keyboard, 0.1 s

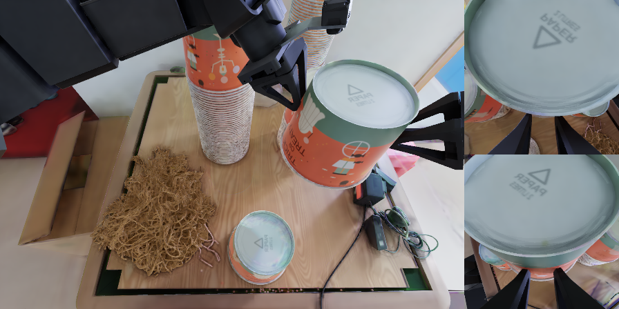R 234 237 175, -66 66 36, 49 1 87, 25. L 102 233 247, 59 75 -29, -44 0 -90, 25. Base. Camera 609, 0 85 52, 100 0 0

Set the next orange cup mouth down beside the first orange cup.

R> d4 f14 s5 e1 L> d5 f13 s3 i1 e1 x1 B 0 0 0.1
